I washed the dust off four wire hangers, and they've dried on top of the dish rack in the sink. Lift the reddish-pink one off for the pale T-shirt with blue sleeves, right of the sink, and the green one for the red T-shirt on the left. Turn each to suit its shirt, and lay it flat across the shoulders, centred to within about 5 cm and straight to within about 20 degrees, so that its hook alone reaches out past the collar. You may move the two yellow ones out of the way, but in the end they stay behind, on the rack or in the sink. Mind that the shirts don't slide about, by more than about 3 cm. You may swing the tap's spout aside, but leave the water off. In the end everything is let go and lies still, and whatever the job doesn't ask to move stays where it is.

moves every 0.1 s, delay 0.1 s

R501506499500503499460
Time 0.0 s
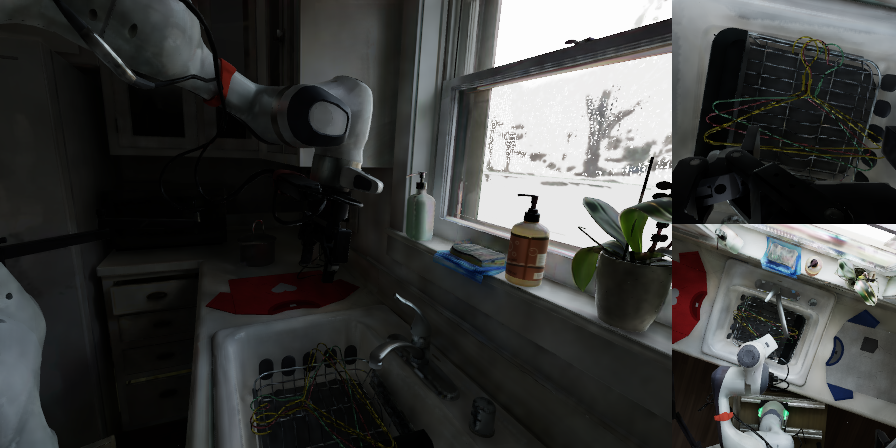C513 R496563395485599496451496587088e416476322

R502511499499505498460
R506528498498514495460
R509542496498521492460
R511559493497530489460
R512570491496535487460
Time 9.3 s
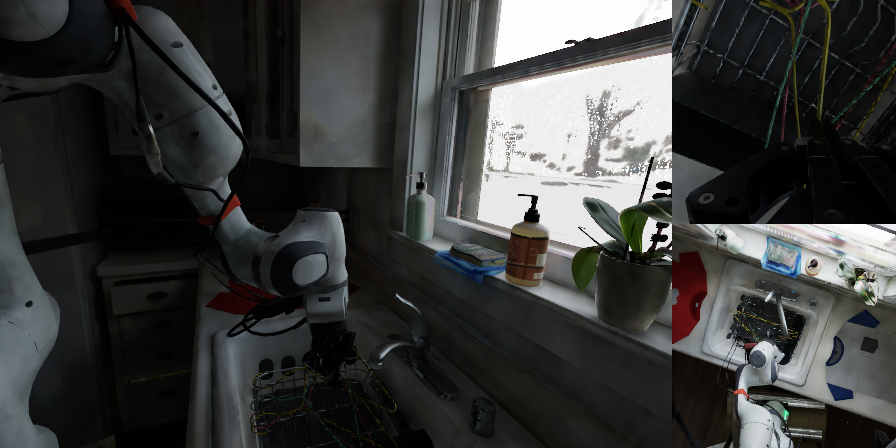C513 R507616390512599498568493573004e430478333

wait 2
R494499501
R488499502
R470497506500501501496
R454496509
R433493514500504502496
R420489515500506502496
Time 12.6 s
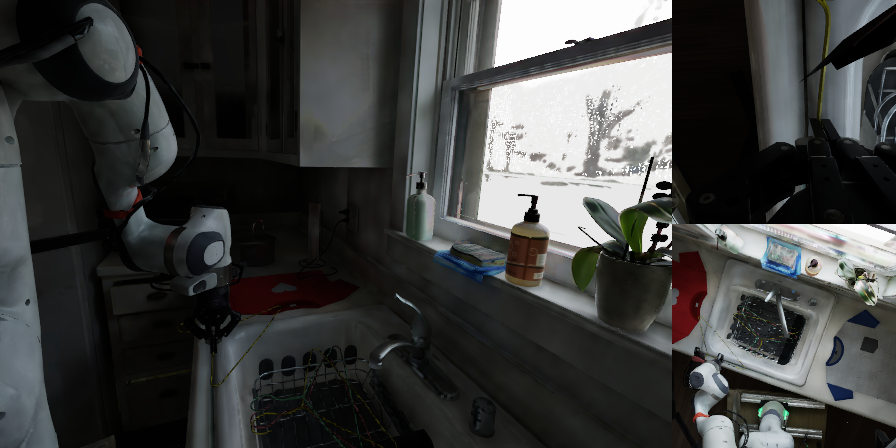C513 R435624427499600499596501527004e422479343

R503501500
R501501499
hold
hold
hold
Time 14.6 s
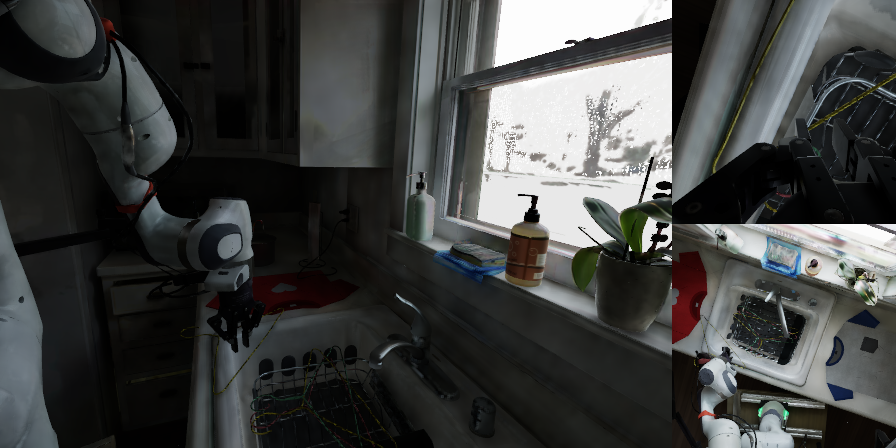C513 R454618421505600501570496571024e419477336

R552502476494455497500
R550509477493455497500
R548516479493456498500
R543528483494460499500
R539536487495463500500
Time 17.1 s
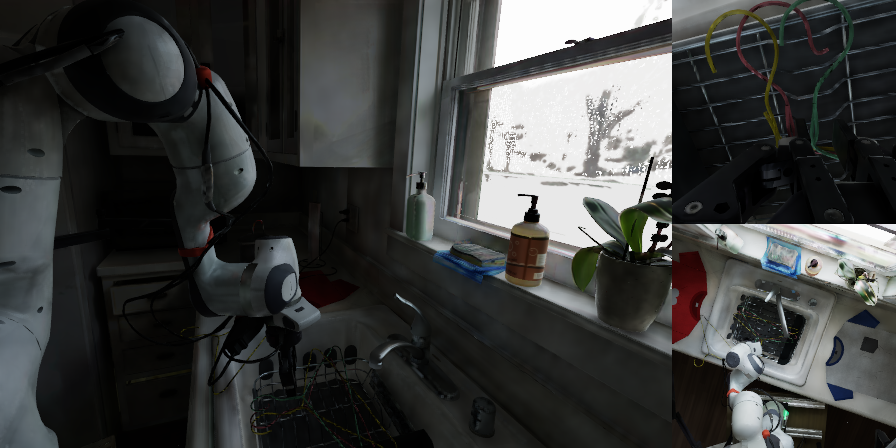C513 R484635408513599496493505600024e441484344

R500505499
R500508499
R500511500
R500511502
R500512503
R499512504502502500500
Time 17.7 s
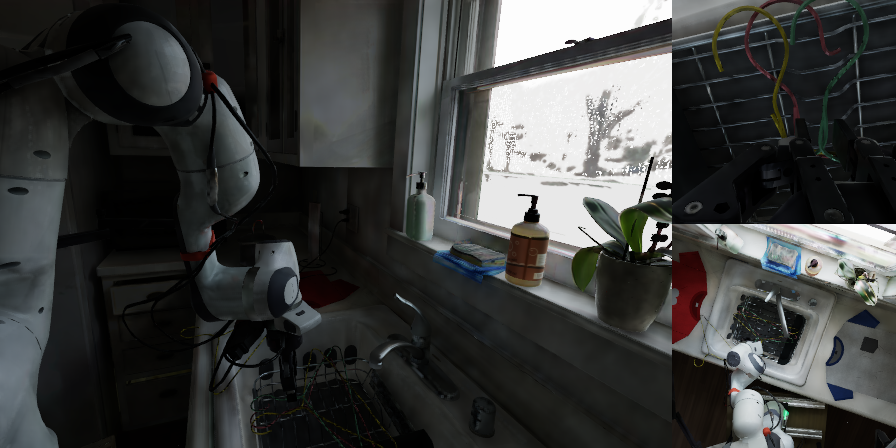C513 R485638406513599494491507599024e443484345

R499510505503502500500
R499508506503502500500
R498505507504502500500
R498503507504502500500
R498502506504502500500
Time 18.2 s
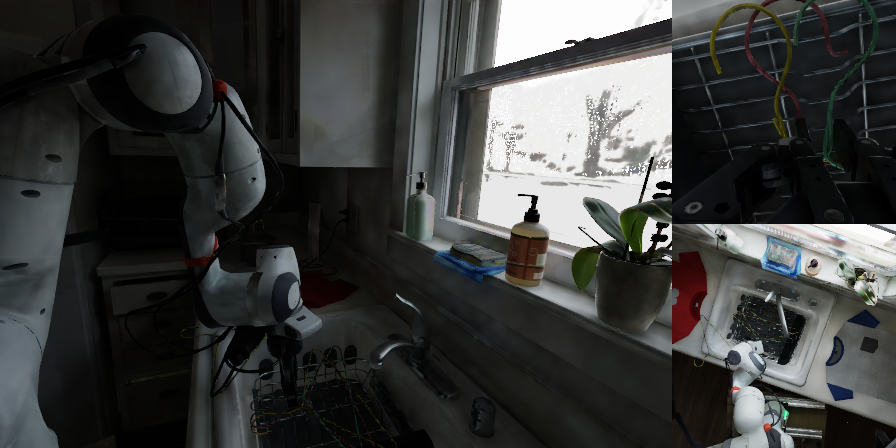C513 R485640406513599494491507599024e445486347

R498502506503502500500
R498502504
R498501502
hold
hold
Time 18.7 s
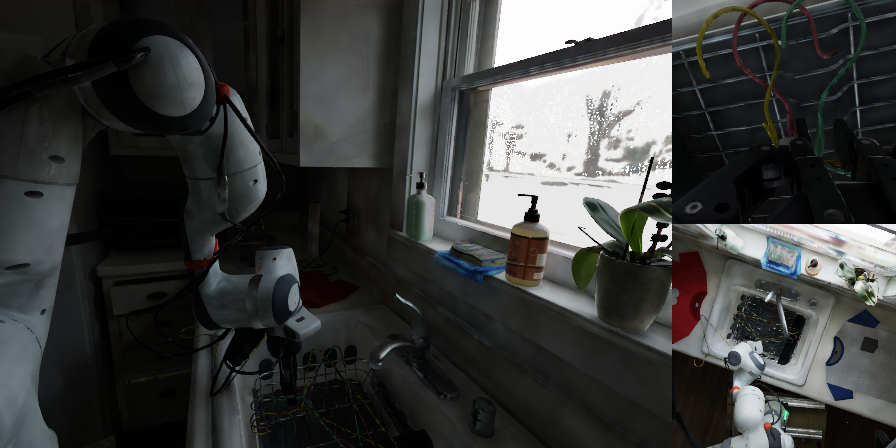C513 R485640408513599496493505600024e445486347

hold
hold
R499500499500500500476
R499500499500500500476
R499500499500500500480
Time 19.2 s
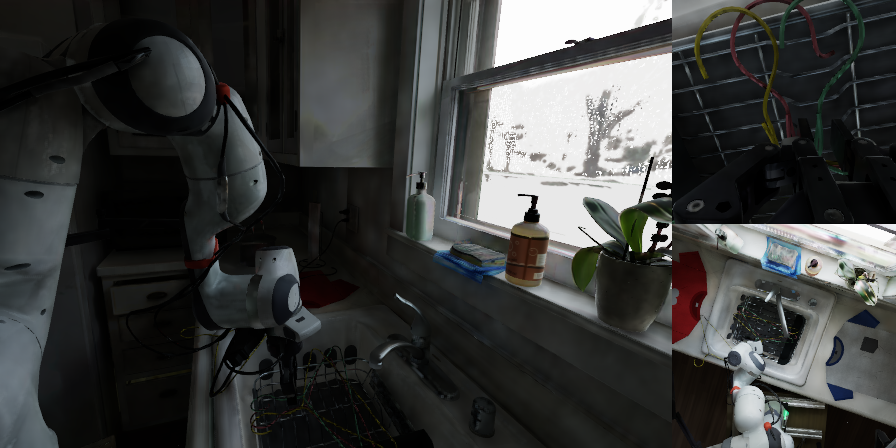C513 R485640408513599497493504600016e445486347

R499500499500500500489
R499500499500500500495
hold
R499497499
R500493499
R500483499
R500473499
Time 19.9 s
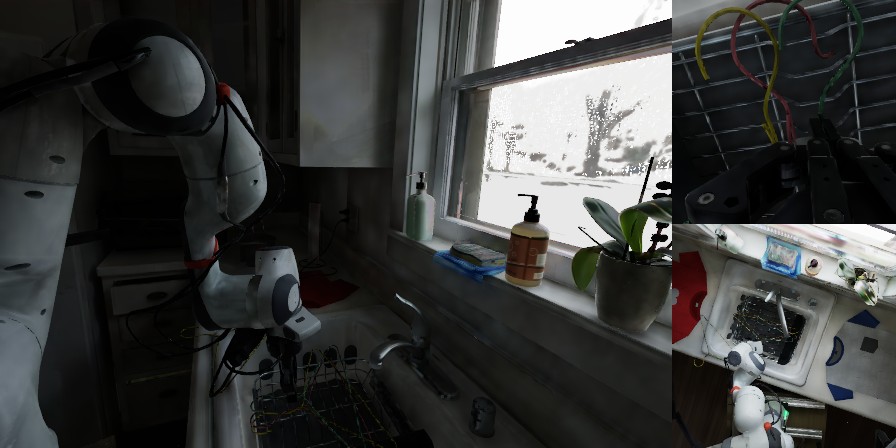C513 R485640408513599497493504600004e444485346

R499458499
R499447495
R499442491
R498442489498498500496
R497453487497498500496
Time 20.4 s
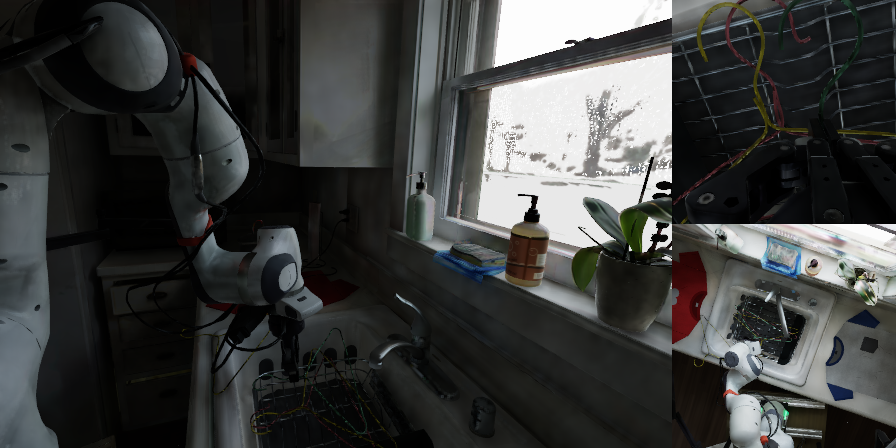C513 R486626411513599499495502600004e435481341

R496465487497498501496
R496479488498498501496
R495489490498498502496
R495494491498498502496
R495496492498498502496
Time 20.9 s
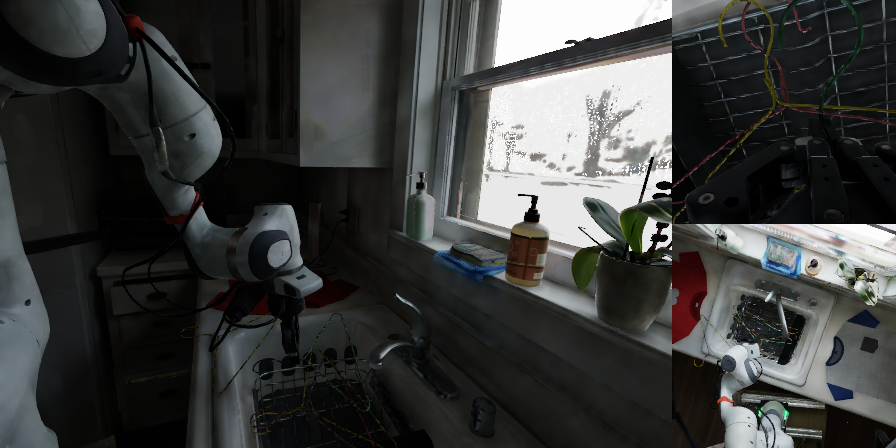C513 R486618409514599498494503600004e427478336

R496496493498499502496
R496495494498499502496
R497495495
R499496497
R499497498
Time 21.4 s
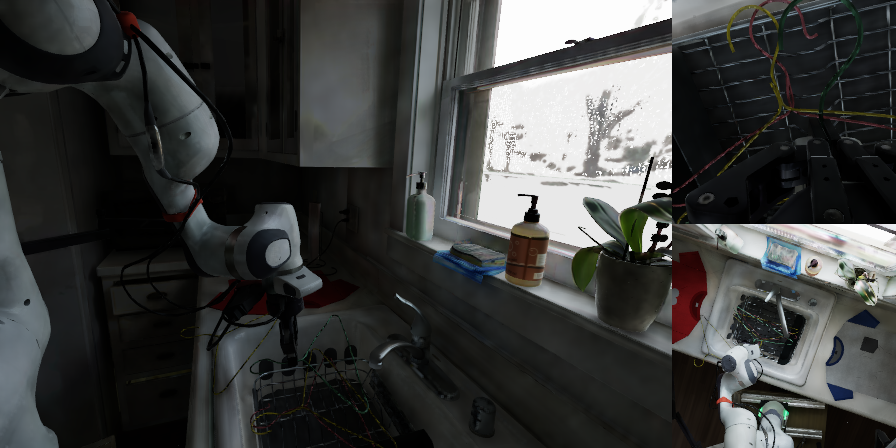C513 R485617408513599497494504600004e426478336

hold
hold
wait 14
R497501507500497500496
R494501512499493501496
R485501529498484502496
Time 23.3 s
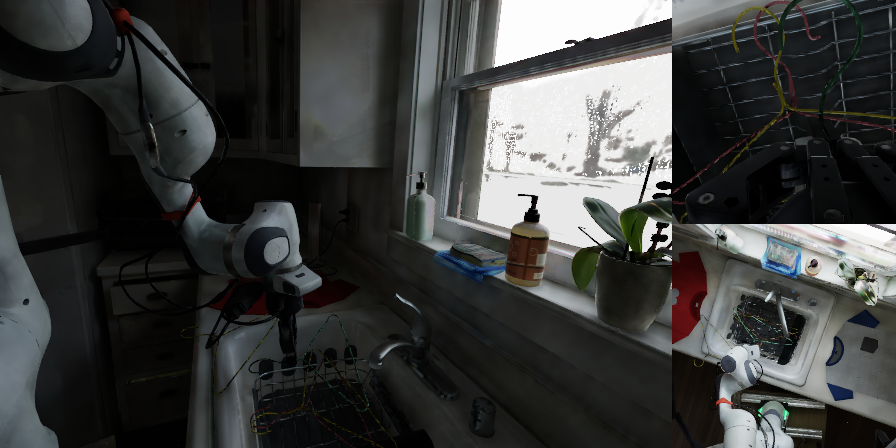C513 R484617408513599496492505600004e426478336

R479500545497475503496
R475500564495466504496
R475501576493460504496
R483502584493456505496
R492504587493455505496
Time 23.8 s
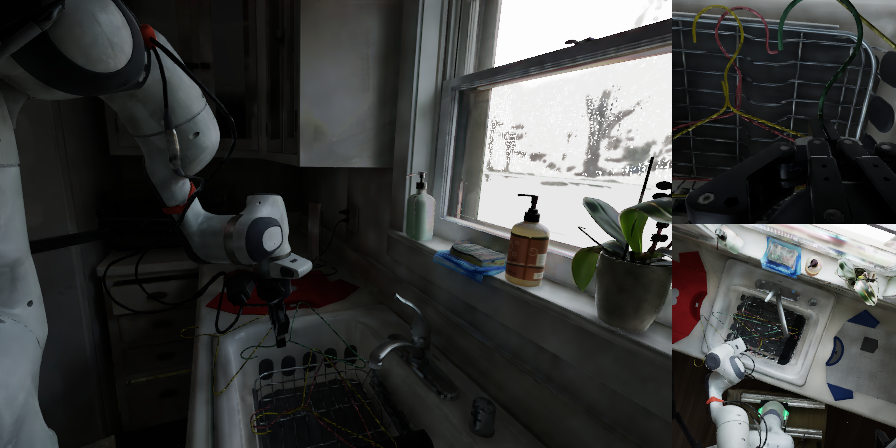C513 R474615428511599497453508588004e431481343

R504506589493454506496
R513508591493454505496
R517509591493454505496
R517510591494454505496
R514510589494454505496
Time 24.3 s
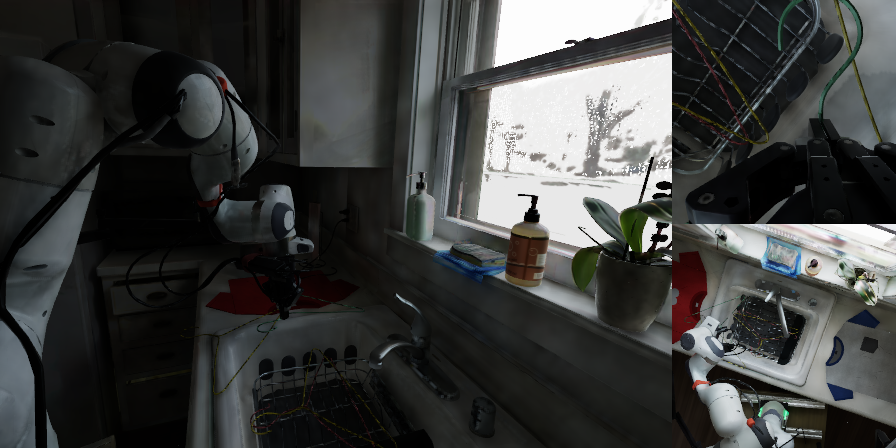C513 R475614454507600496415508552004e443490357

R511509587494454505496
R507510581495455505496
R505510577495456505496
R504517567496461504496
R504522559497466503496
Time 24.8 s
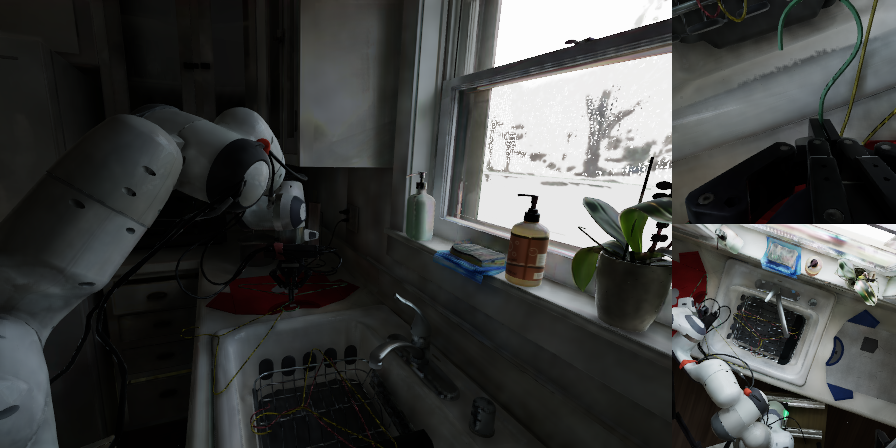C513 R476614481503600494400503496004e453509374

R505529543498477501496
R506533529498485500496
R507529517498492499496
R508524510499496498496
R508517507499498497496
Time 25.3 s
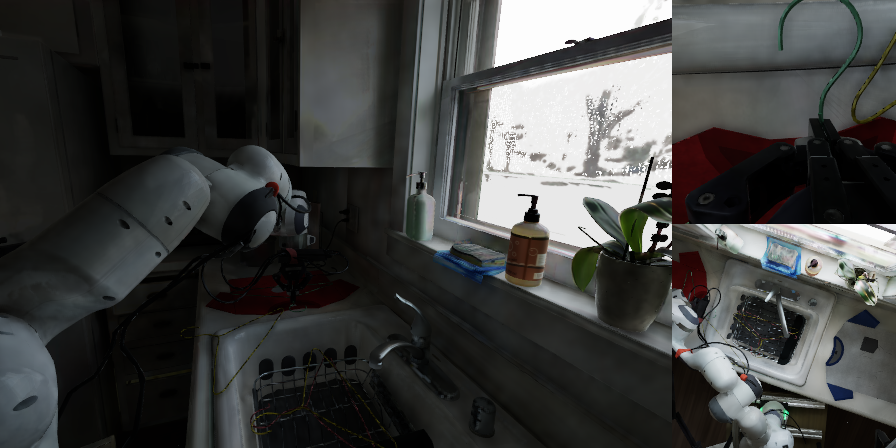C513 R475623493500600493404498472004e454524384

R507513506499498497496
R506511506499498496496
R505510505499499496496
R505509505499499496496
R506507504499499496496
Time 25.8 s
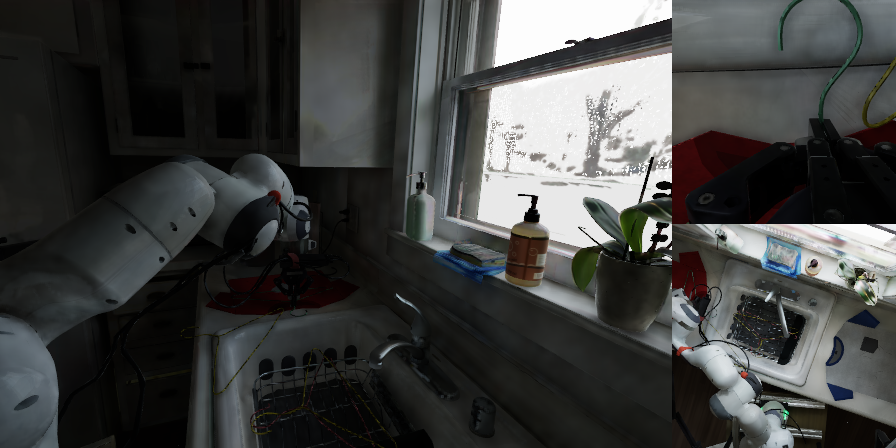C513 R475627493499600493404497471004e455527385

R506506504499499496496
R507505504499499496496
R506505503499499496496
R505505503499499497496
R503504501
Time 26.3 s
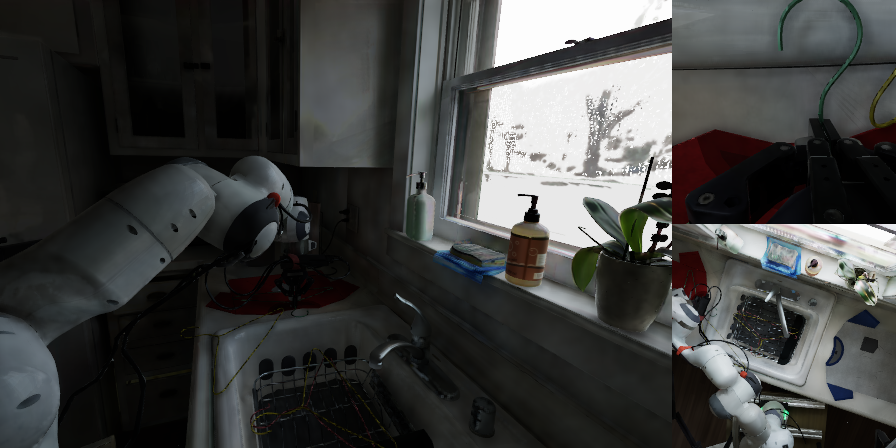C513 R476627494501600493404499470004e454528386

R502502501
hold
hold
hold
hold
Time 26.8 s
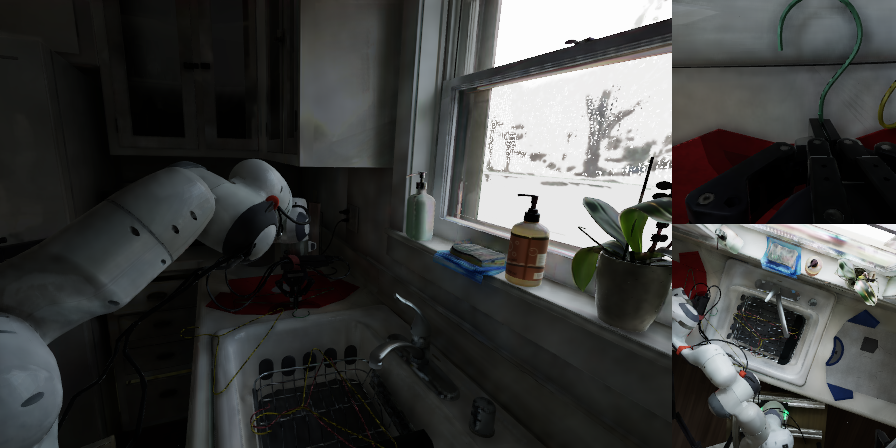C513 R477628495503600492405500470004e454530387

hold
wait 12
R499499499500500500519
R499499499500500500519
R499499499500500500518
R499498499500500500509
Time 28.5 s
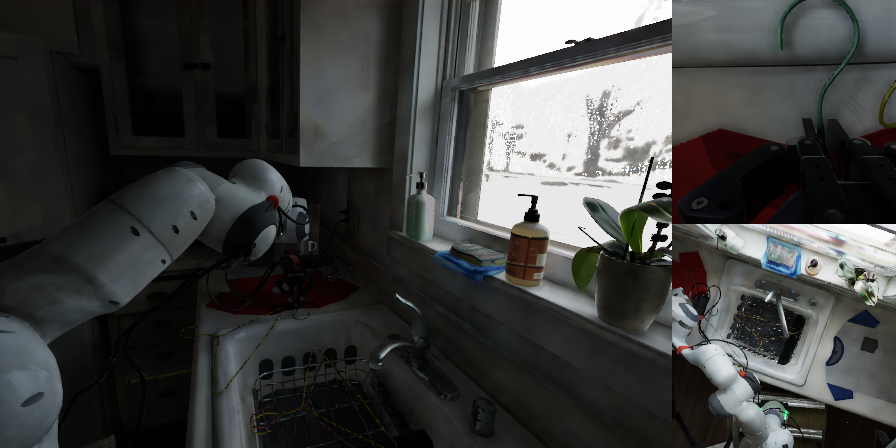C513 R477628495503600492405500470019e454530387

R499493498
R499487498
R501475490501501499500
R503465482501503499500
R507467461501506498500
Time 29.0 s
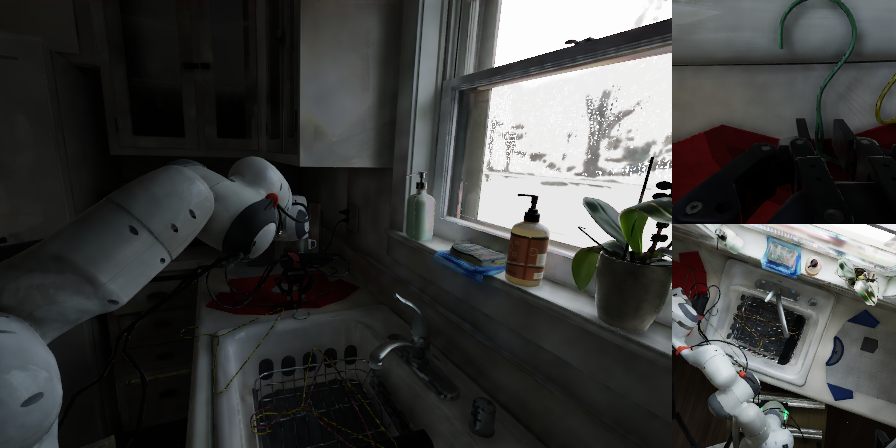C513 R477626495503600493405501470023e454527385

R510474442501510497500
R512485423502514496500
R513493411503516495500
R512498403504517495500
R511499400505517495500
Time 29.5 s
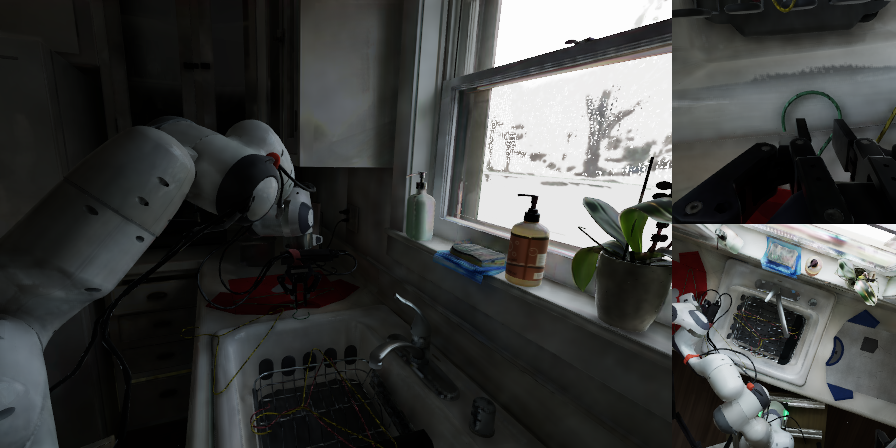C513 R483619476506600493402504480023e456510372

R510505401505517494500
R509511404505517494500
R507520417505516494500
R506527430505514495500
R504529453505510496500
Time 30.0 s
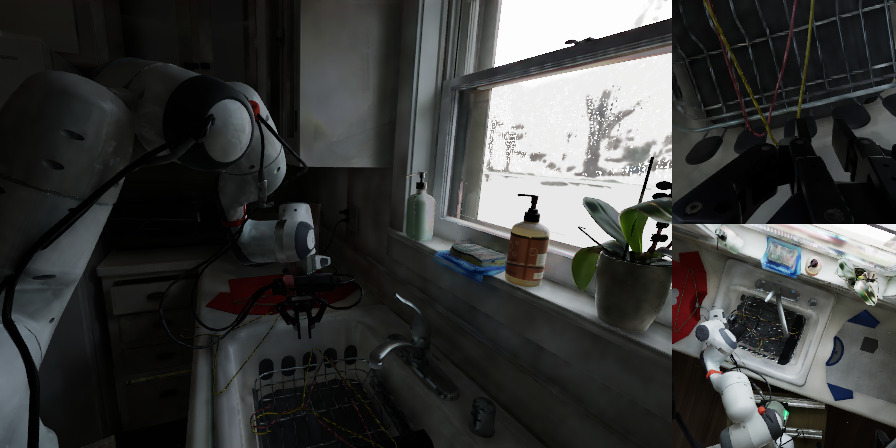C513 R489625442510599494400509498023e452493355

R505530472505507496500
R504523490505504497500
R503517502504503497500
R502509509504502498500
R501505513504502498500
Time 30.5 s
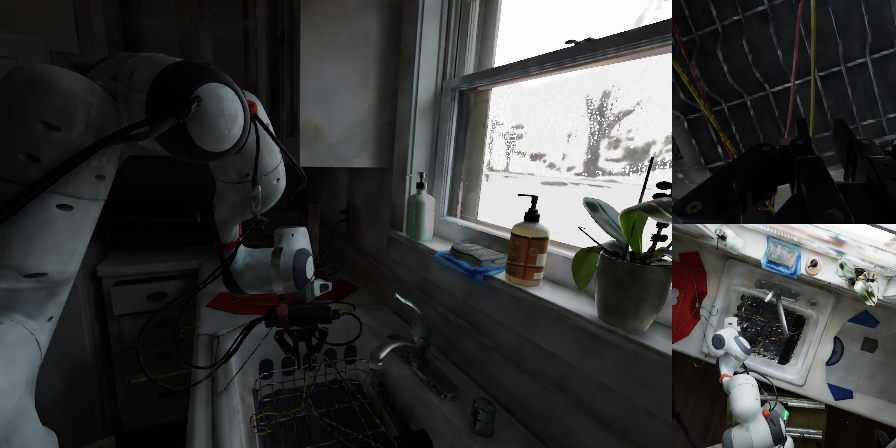C513 R490635429512599494401512504023e452492352

R501502513504502499500
R502500513503501498500
R502500512503501499500
R502500512503501499500
R502500511503501499500
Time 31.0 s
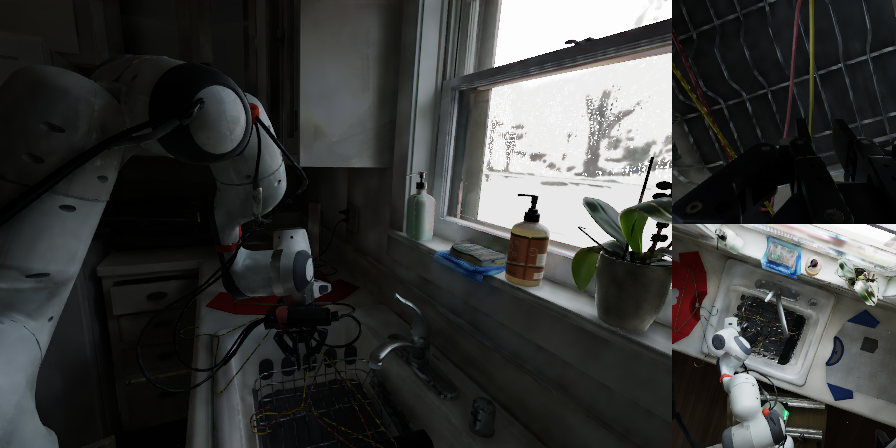C513 R490636430512599496401512505023e452492353

R502501508
R502501506
R502501504
R502501502
hold
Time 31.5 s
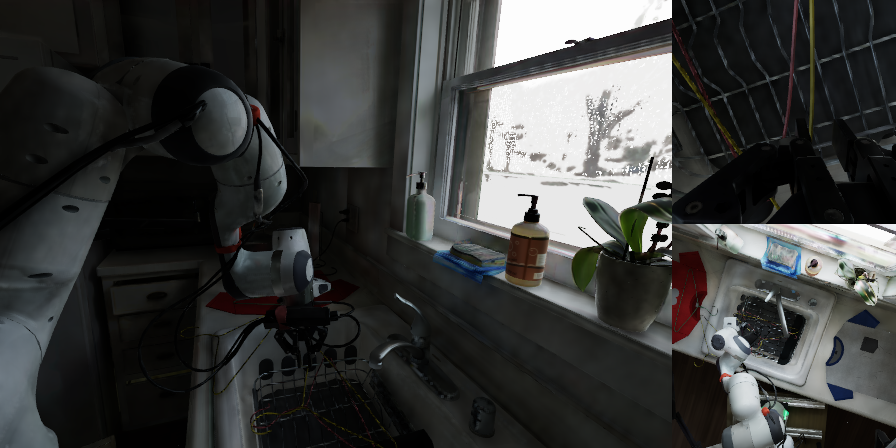C513 R490636432513599498401513506023e453493353

hold
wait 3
R501502500
R502505500
R503508500
R503510501
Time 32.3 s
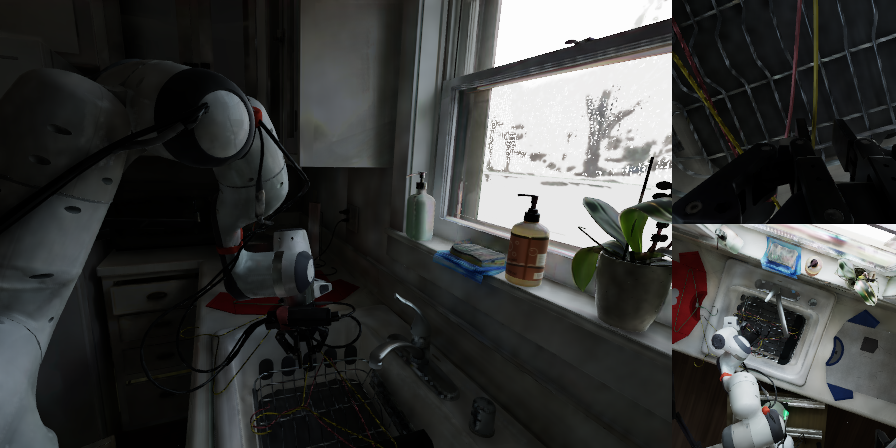C513 R491637432513599497401513505023e453493354

R503511501
R502511502
R502511502
R501508502
R501506502
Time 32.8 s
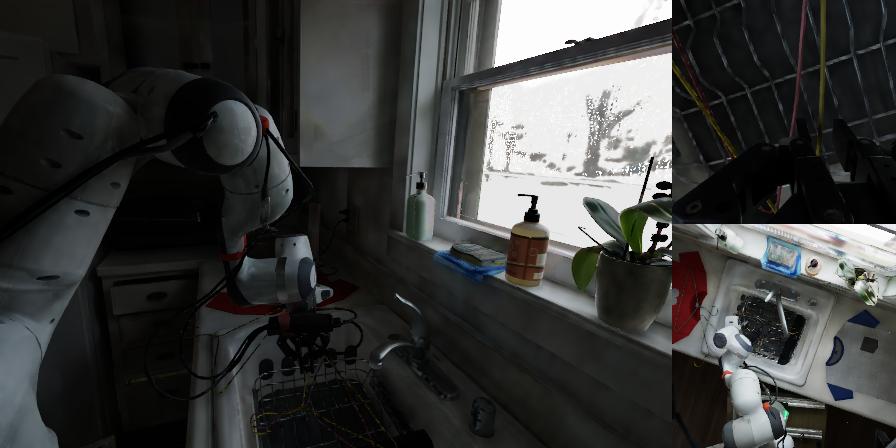C513 R491640432513599497401513505023e455495355

R500504502
R500502502
hold
hold
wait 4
R500500500500500500476
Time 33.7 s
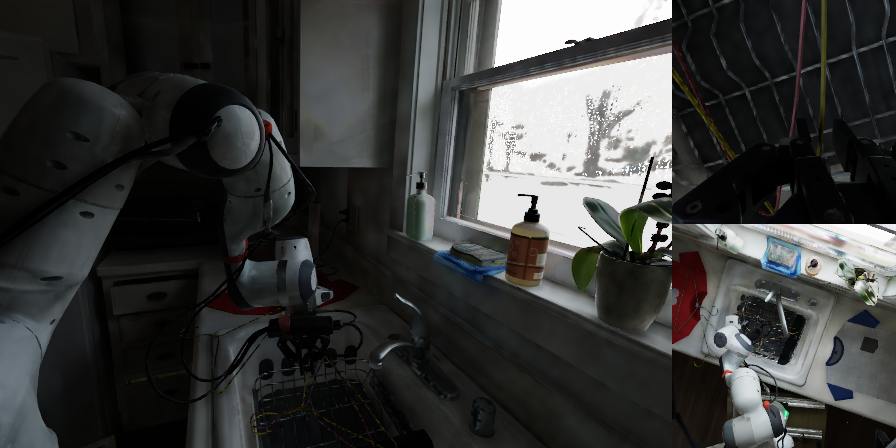C513 R491642433513599497401513506023e456496356

R500500500500500500476
R500500500500500500480
R500500500500500500490
hold
hold
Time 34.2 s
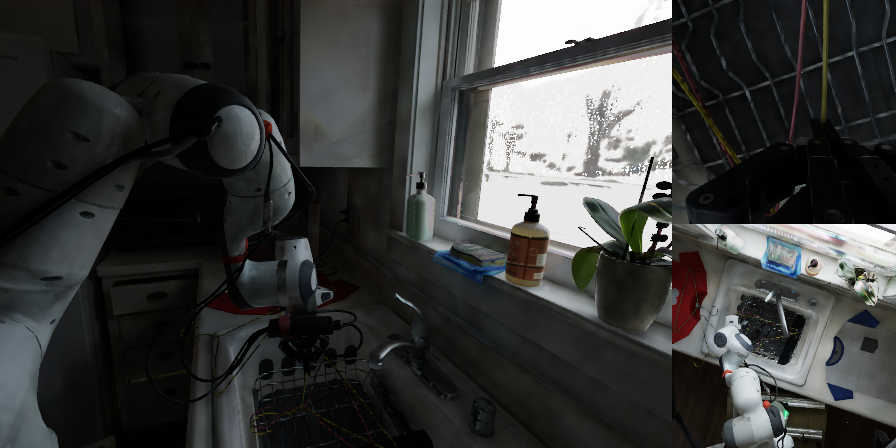C513 R492642433513599497401513506004e456496356

R500496500
R500493500
R500483499
R500473499
R499458498
R498445495
R497440491
R497440487497499500496
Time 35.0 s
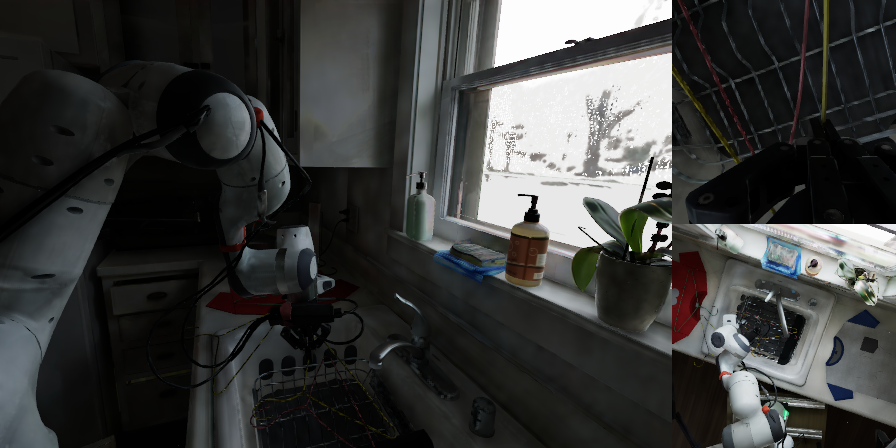C513 R493633436513599500401513507004e453493354

R495452485496498500496
R493465483496498501496
R492480483496498502496
R492490483497498503496
R493495483497498503496
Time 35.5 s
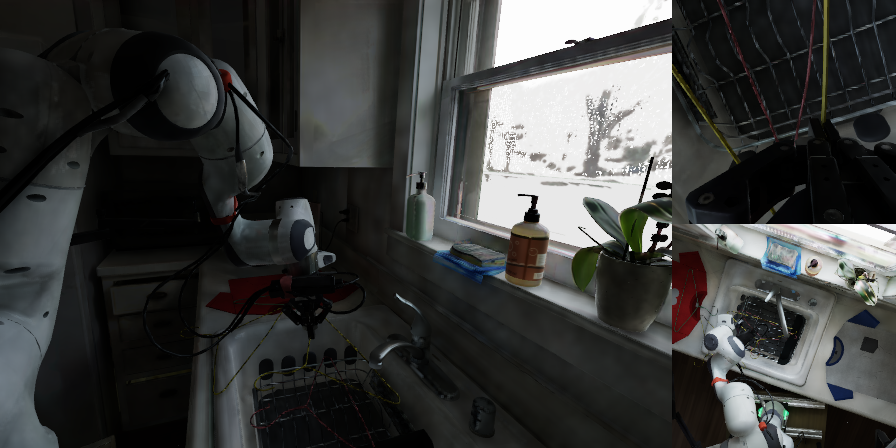C513 R493619437515599499401515507004e445487349

R493496484497499503496
R493496485497499502496
R492495487498498502496
R494495488498498502496
R496495491
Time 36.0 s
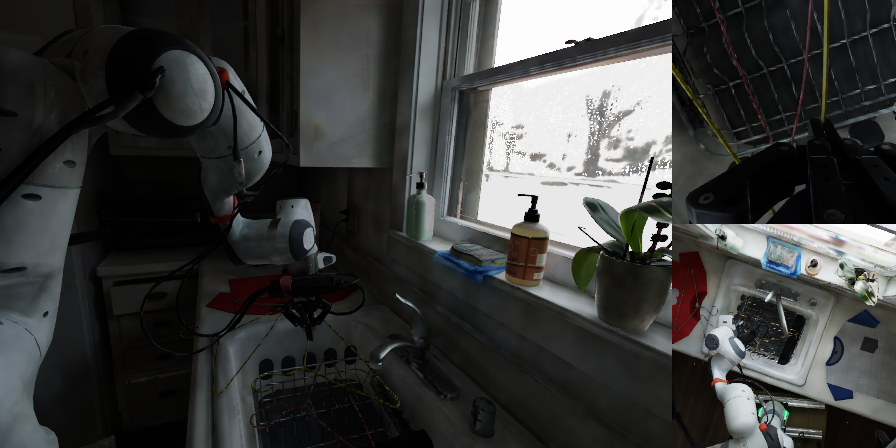C513 R492618434513599498401513506004e444486348

R499496494
R500498498
hold
R500502502
R500502502
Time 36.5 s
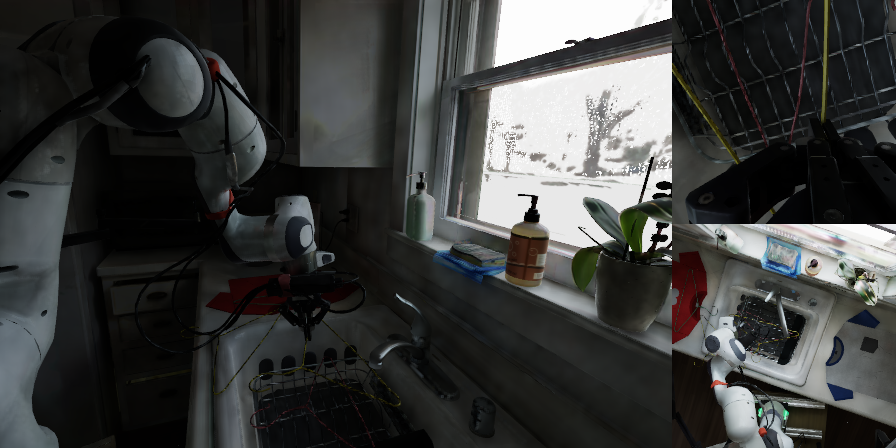C513 R491617432513599497401513505004e443485346

R500502502
R500502502
R500502503
R500502503
R500502502
R500502503
R501502503
R501501503
R501501503
R501500503
R502499503
R502499503
R501499502
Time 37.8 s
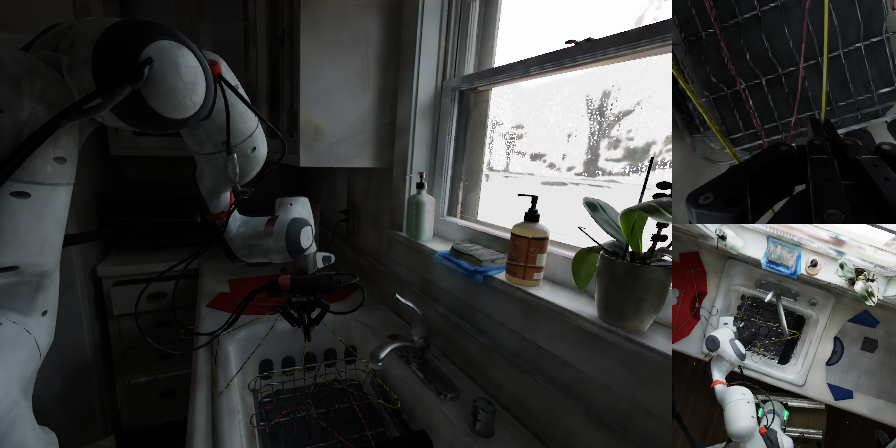C513 R491617432513599497401513505004e443485347

hold
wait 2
R495500502500502500496
R490500504501504500496
R475497512501509501496
R462495519502513502496
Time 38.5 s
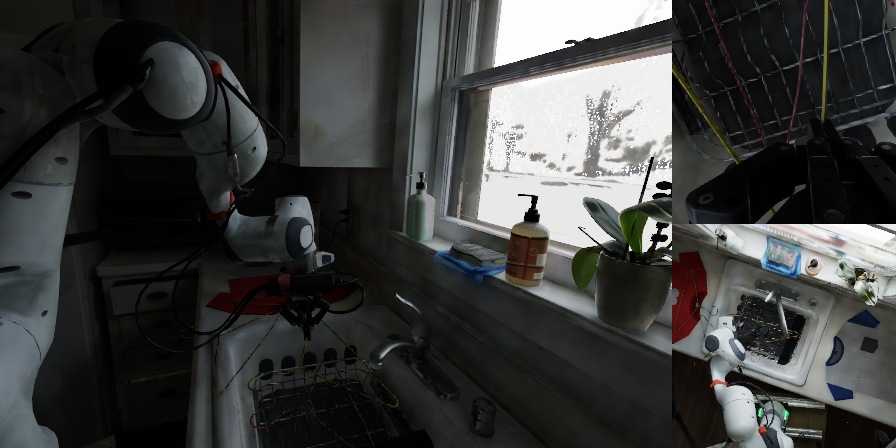C513 R490617434512599497401512508004e443485347

R455489530503519503496
R454483538502523504496
R466477545502525505496
R478474549501525505496
R479481546501524506496
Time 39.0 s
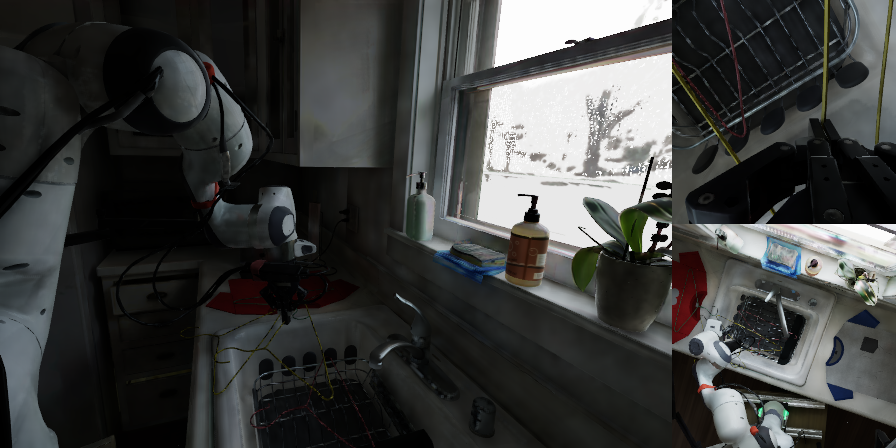C513 R475611448508600500406507533004e440486351

R474490542500523506496
R459505531499521506496
R447516522499519505496
R449525513499515504496
R456530507499512503496
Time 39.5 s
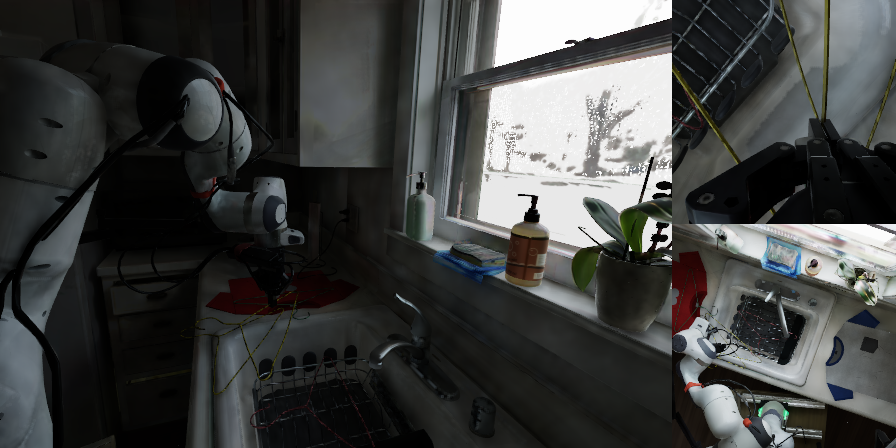C513 R460611461501600500416501554004e441489357

R473529504500509502496
R488529501500506501496
R499525498500504499496
R504520497500503498496
R505516498501502498496
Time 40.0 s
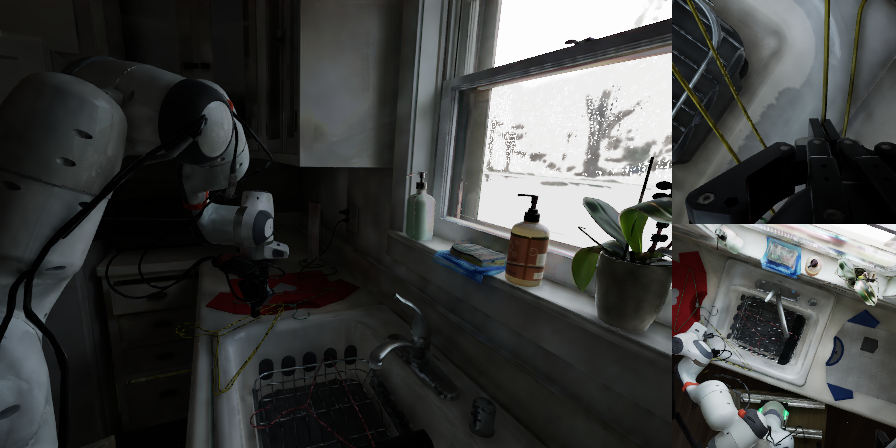C513 R452620463497600499419498559004e442493362

R504512498501501497496
R503510498501501497496
R503509497500501497496
R502507497500501497496
R503505497500501497496
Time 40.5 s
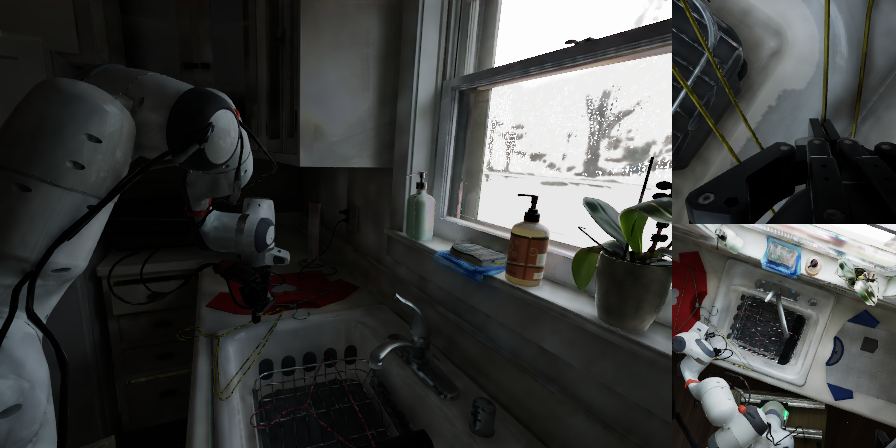C513 R452624463497600500420498560004e444494364

R503503498501501497496
R504502498501501497496
R504502498501501497496
R504502497500501497496
R502502497
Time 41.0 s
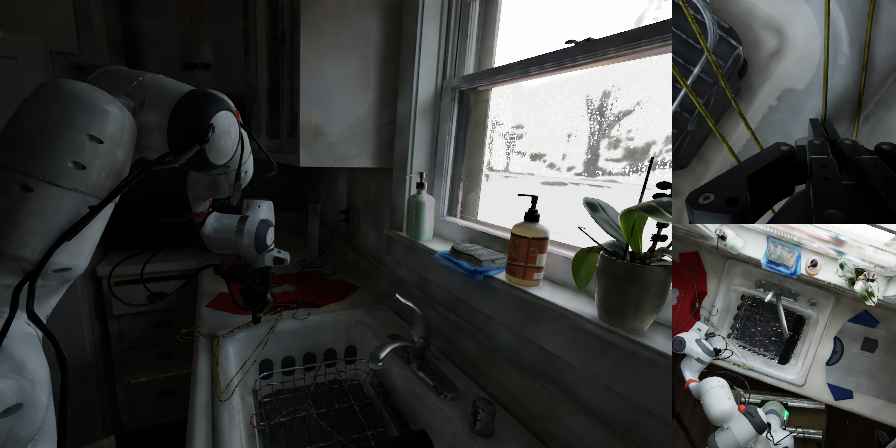C513 R453625463498600500420499560004e444495364

R501501497
R500500497
R500499498
R501499498
R501498498
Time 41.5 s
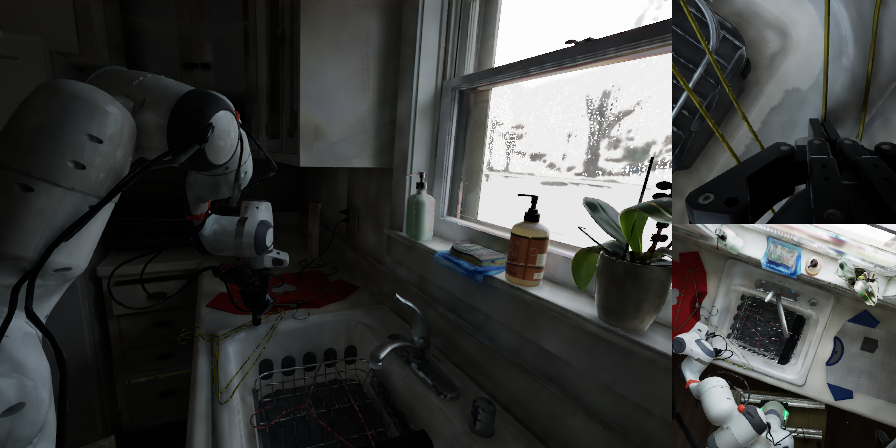C513 R453625462500600500420500561004e444495364

R500498499
R500498499
R500498499
R500498499
R500498499
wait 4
